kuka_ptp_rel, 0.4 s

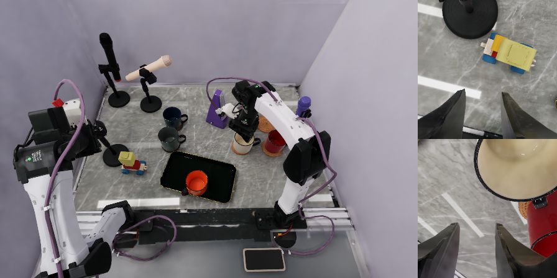R joints 25 106 101 -83 -5 -36, 301 -174 168, 1 9 -100, 88 -48 -3, 30. L joints 15 53 81 -74 1 0, 191 359 300, 67 17 -72, 25 -97 1, 30. Camera -124 7 858, 51 -3 -86, -2 -100 2

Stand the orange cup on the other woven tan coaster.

R: PTP_REL {A1 7.25, A2 2.20, A3 1.11, A4 -0.44, A5 0.51, A6 22.49}
L: GRIP(30.0)
